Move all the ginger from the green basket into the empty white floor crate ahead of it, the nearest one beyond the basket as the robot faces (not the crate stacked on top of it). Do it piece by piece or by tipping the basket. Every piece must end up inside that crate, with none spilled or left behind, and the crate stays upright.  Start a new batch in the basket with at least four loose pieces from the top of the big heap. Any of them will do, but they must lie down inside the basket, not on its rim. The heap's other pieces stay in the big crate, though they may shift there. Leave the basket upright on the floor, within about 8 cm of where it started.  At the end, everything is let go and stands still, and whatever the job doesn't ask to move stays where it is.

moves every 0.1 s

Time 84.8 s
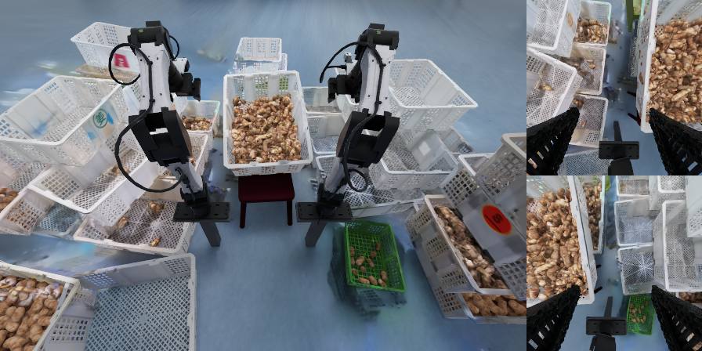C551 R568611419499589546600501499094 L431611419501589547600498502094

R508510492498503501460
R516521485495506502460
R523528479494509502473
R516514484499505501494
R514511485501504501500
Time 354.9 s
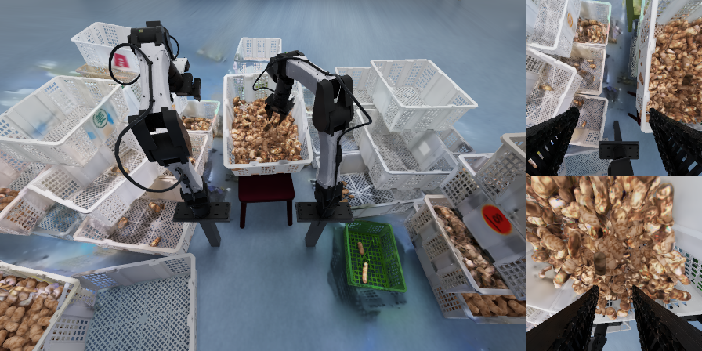C551 R510645433485599507588516455045 L431611419501589546600498502094

R480495522509504500500
R480495521509503500500
R483492519508502500500
R488492517508502500500
R491492515507501500500
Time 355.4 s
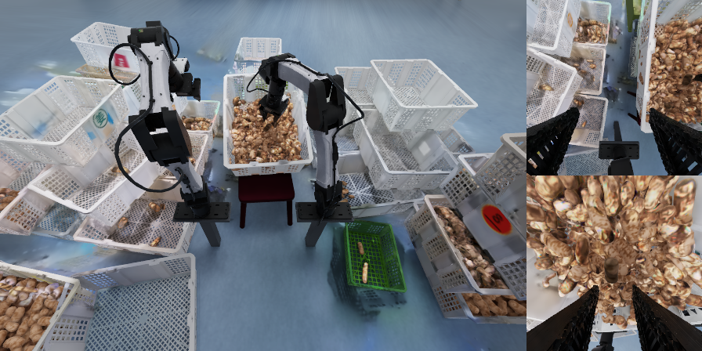C551 R505648437487599508586515452045 L431611419501589546600498502094

R493495512506501500500
R493496512505500500500
R492497512505500500500
R492496512505500500500
R493492511506500501500
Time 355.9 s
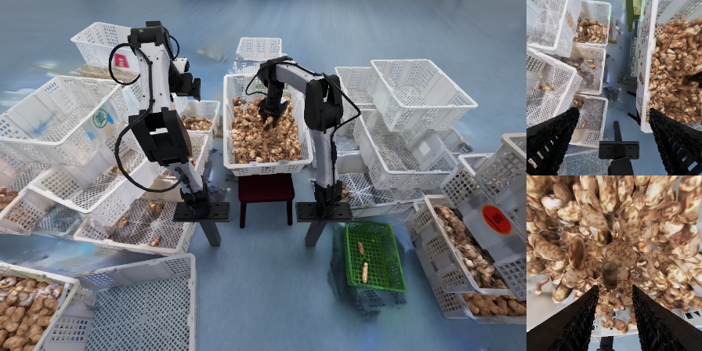C551 R505652437489599505586512450045 L431611419501589546600498502094

R493488511507499501500
R494487511508499501500
R494486511508499501500
R494486511508499501500
R494488510507499502500
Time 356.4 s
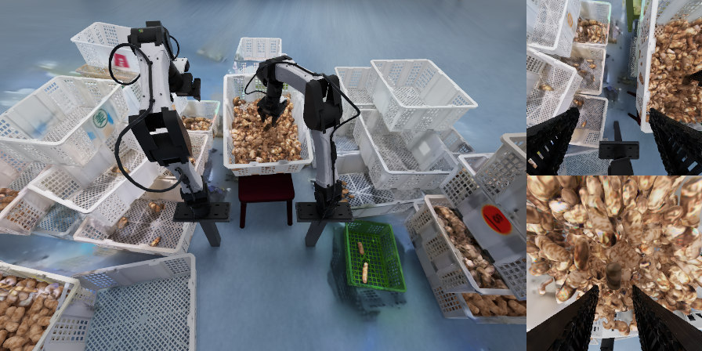C551 R504651439489599508586513451045 L431611419501589546600498502094

R496491507505500501500
R499494503
R500495501
R500497500
R500497500
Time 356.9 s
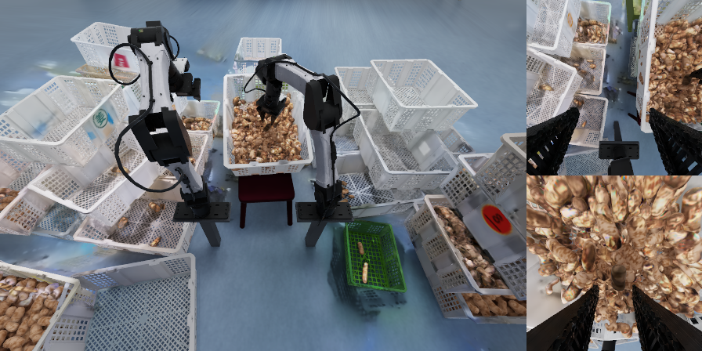C551 R503650440489599511586515452045 L431611419501589546600498502094

R500497499
R500497499
R500497499
R500497499
R500497499
R500498499
R500498499
R500498499
R500507498498498499500
R500515497496497498500
R500521496494497497500
R500525495493496496500
R500529495492496496500
R500531494491496495500
R501534494490496495500
R501536494490496494500
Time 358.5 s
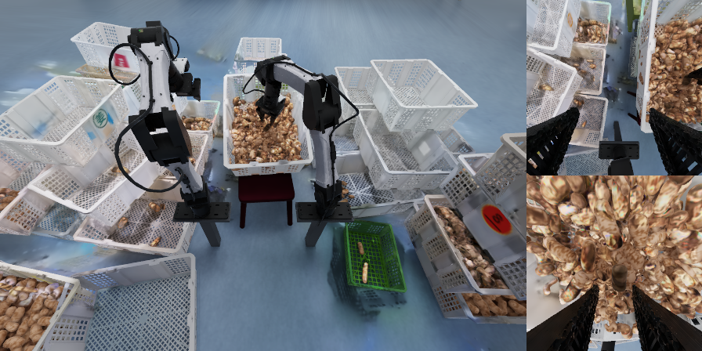C551 R502651440490599510587514452045 L431611419501589546600498502094

R502534493491496495500
R502530496492497496500
R502527498492499496500
R502526499493499496500
R502525498493499496500
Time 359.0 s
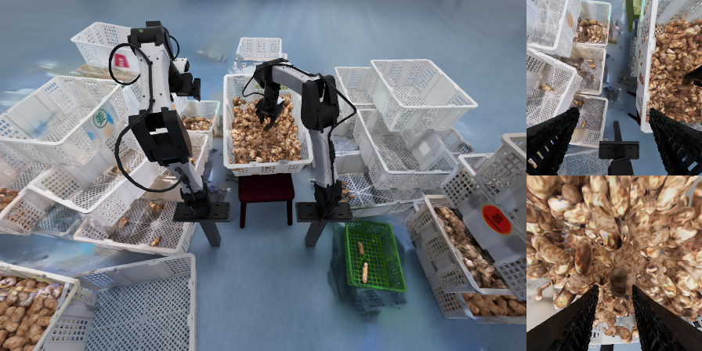C551 R502654439491599508587511453045 L431611419501589546600498502094

R502521498494499497500
R502520498494499497500
R502520498494499497500
R502518498495499497500
R502511499496499499500
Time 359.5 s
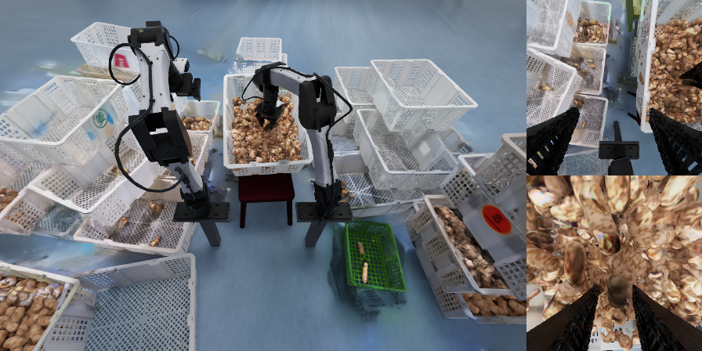C551 R502658439493600504588508452045 L431611419501589546600498502094

R501504499
hold
hold
R500501499499500500495
R500501499499500500495
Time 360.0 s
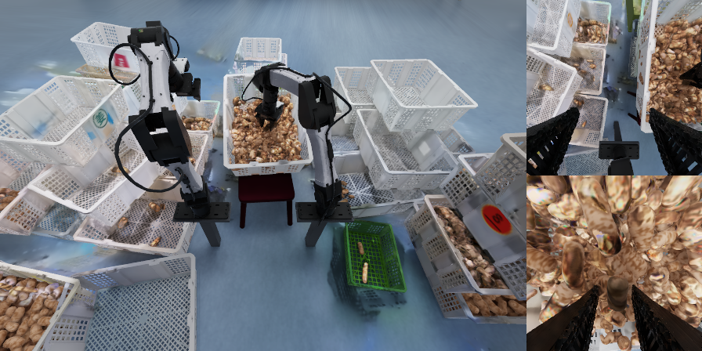C551 R502659439494600503588507453043 L431611419501589546600498502094

R500501499499500500492
R500500499500500500492
R500500499500500500492
R501500499500500500492
R501500499500500500492
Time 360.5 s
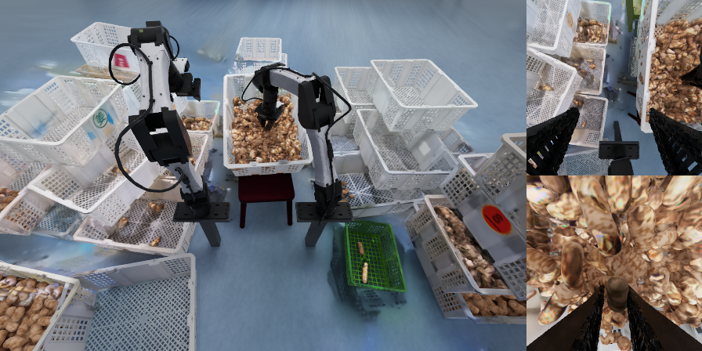C551 R502659439494600503588507453028 L431611419501589546600498502094

R501500499500500500492
R499499500500500500492
R499499501500500501492
R499499501501500501495
R499499501501500501495
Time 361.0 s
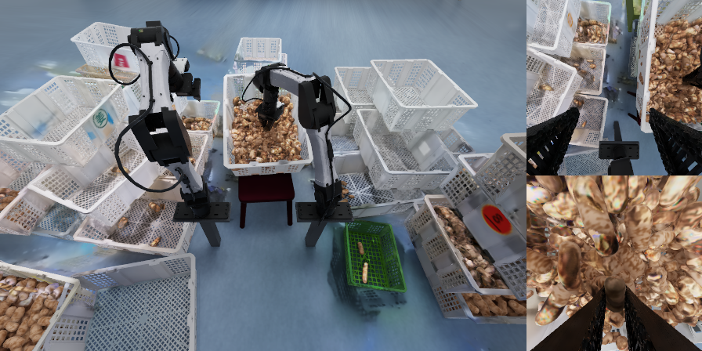C551 R503659439495600502588506453023 L431611419501589546600498502094

R498500501501500501506
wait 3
R499480501505501504500
R498460502510500507500
R500444502514500509500
R501430502518500510500
R510429498517499509500
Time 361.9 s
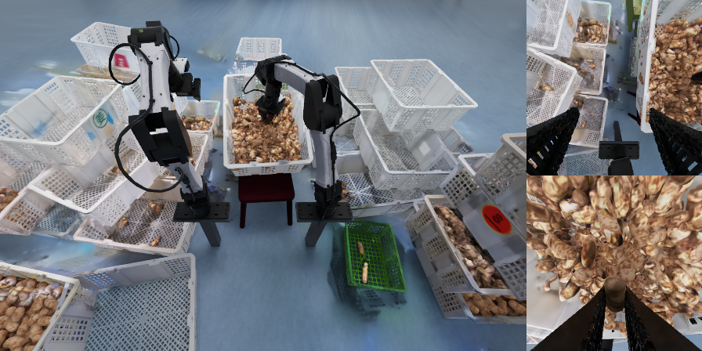C551 R502648439487598512588517455023 L431611419501589546600498502094

R518434495515498508500
R530452489509497505500
R539467483504496501500
R544480475499494499500
R533490476497494498500
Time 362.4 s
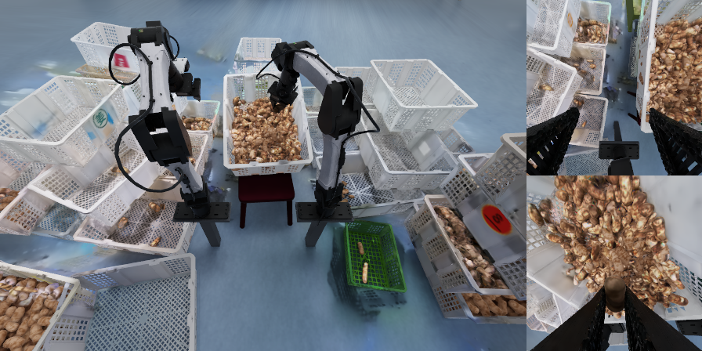C551 R512634437481595523587527459023 L431611419501589546600498502094

R532496473495493497500
R533500470493493497500
R540502465492493497500
R534498470494495497500
R532499469494494498500
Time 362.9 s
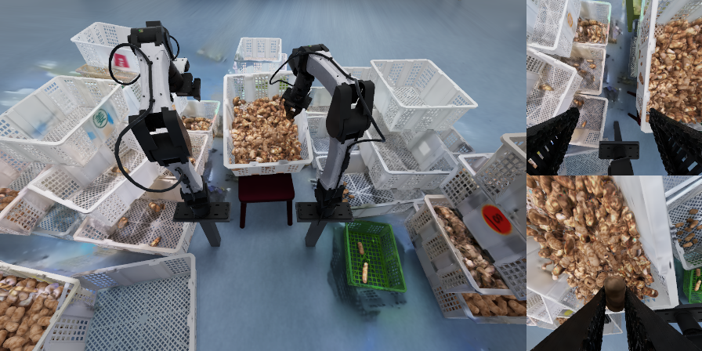C551 R526636430482597514589522461023 L431611419501589546600498502094

R531501467493493498500
R537506463491493498500
R530502468493494499500
R528502468494493499500
R528504466494493500500
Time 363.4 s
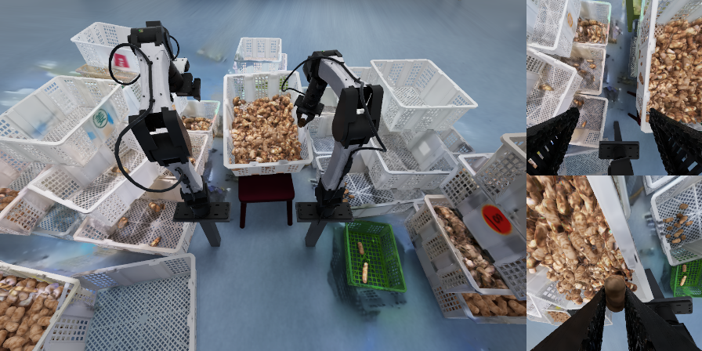C551 R537640422483598507592518464023 L431611419501589546600498502094

R534507462493493500500
R527504467494495500500
R526504468495494500500
R526507468495493500500
R532510464495494500500
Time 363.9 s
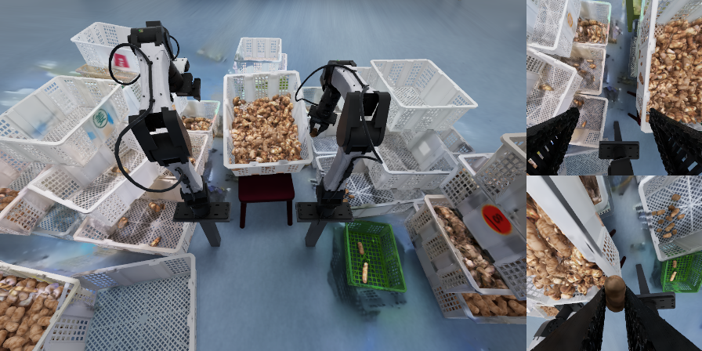C551 R550645412483599500593516466023 L431611419501589546600498502094

R525506470496494500500
R524507472497493500500
R526510472498493500500
R531515469498494500500
R524510477500494499500
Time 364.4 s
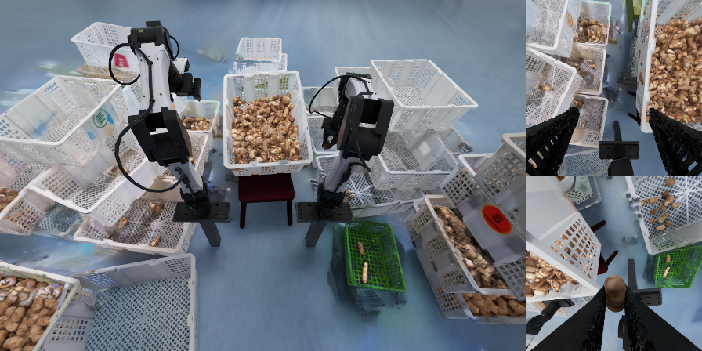C551 R560651403482598495593516467023 L431611419501589546600498502094

R524511482502493498500
R527514483503492497500
R533519478502493497500
R527513483502494497500
R526514484502492496500
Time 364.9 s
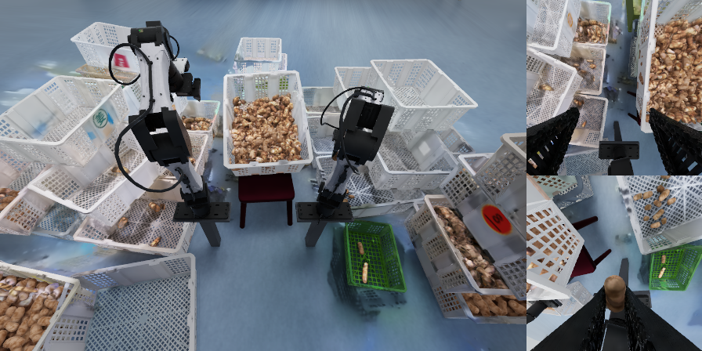C551 R570659396480598495594517469023 L431611419501589546600498502094

R527517484502492496500
R532523479501493496500
R526517484501494496500
R525518485501493496500
R525522483501492497500
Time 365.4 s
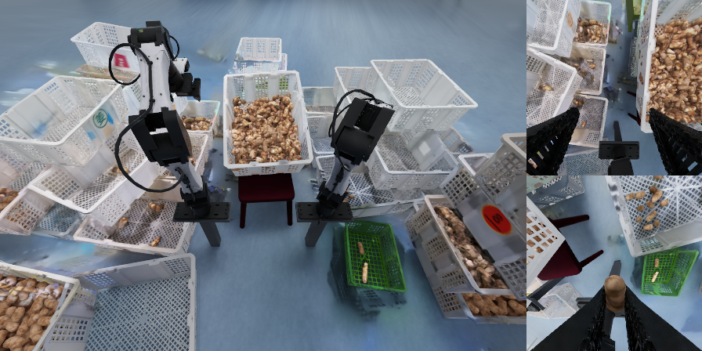C551 R580667390482598497595517474023 L431611419501589546600498502094

R529528478500493498500
R523523482499493498500
R522523483499492498500
R522525482500492498500
R525530476499493499500
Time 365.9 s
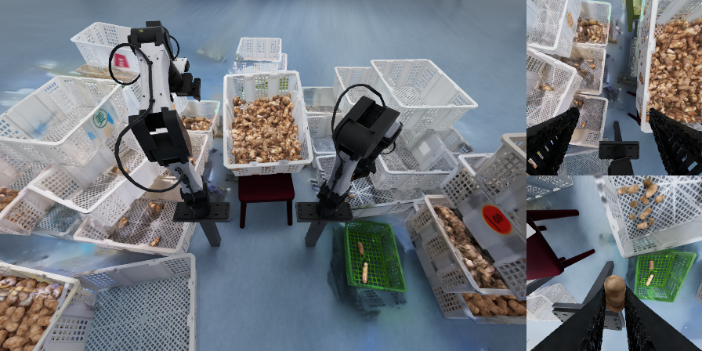C551 R588678383481598498596518477023 L431611419501589546600498502094

R520524480498494499500
R519524480499493499500
R519526479500492499500
R520531472500493499500
R516524478499493499500
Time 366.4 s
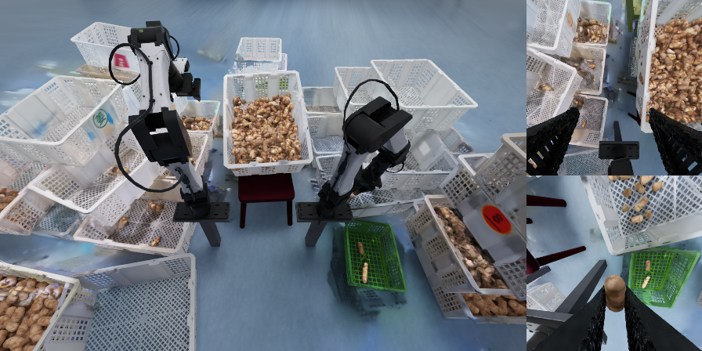C551 R595689374480598499596519480023 L431611419501589546600498502094

R517524478500492498500
R518526477500492498500
R518531471500493499500
R513524476499493500500
R516523477500492498500
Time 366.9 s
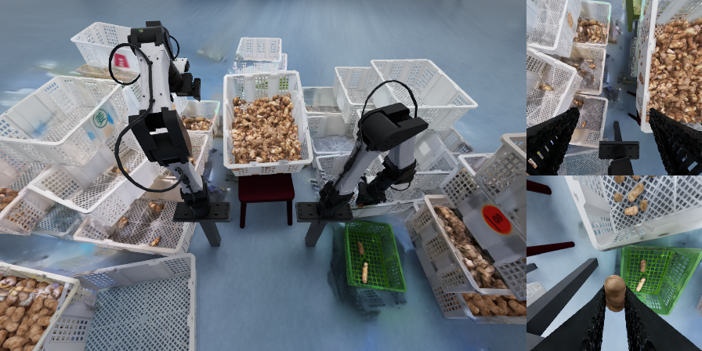C551 R601699367481598501597519484023 L431611419501589546600498502094

R517525475500492497500
R518530470500493498500
R513524475499493499500
R515523476499492497500
R519523475500492496500
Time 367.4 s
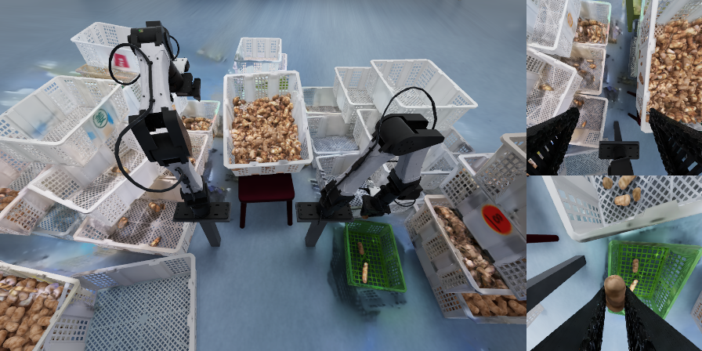C551 R607709358484599503598516489023 L431611419501589546600498502094

R521528470500493496500
R517522475499493497500
R522521476498492495500
R527522474498492494500
R528527469498493494500
